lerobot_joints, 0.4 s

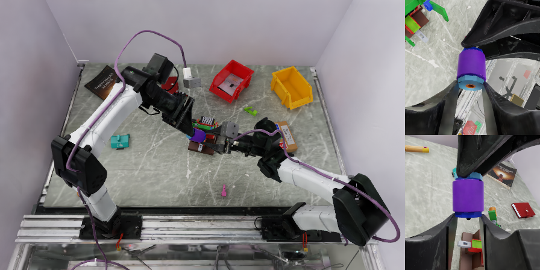R joints 37 71 31 37 -40 -24, 238 -4 215, 22 97 -3, 90 -19 38, 33. L joints -28 96 99 -70 42 6, 244 47 250, -7 -74 -67, -65 -48 59, 33. Camera -200 28 953, 52 -3 -85, 0 -100 3
{"right_j1.pos": 36.7, "right_j2.pos": 70.6, "right_j3.pos": 31.5, "right_j4.pos": 36.6, "right_j5.pos": -40.5, "right_j6.pos": -24.0, "right_grip.pos": 36, "left_j1.pos": -28.2, "left_j2.pos": 96.4, "left_j3.pos": 98.9, "left_j4.pos": -69.6, "left_j5.pos": 42.3, "left_j6.pos": 5.5, "left_grip.pos": 36}

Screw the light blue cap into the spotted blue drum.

{"right_j1.pos": 36.7, "right_j2.pos": 70.7, "right_j3.pos": 31.2, "right_j4.pos": 38.4, "right_j5.pos": -40.5, "right_j6.pos": -24.2, "right_grip.pos": 0, "left_j1.pos": -32.5, "left_j2.pos": 92.6, "left_j3.pos": 98.9, "left_j4.pos": -68.4, "left_j5.pos": 35.9, "left_j6.pos": 23.7, "left_grip.pos": 33}
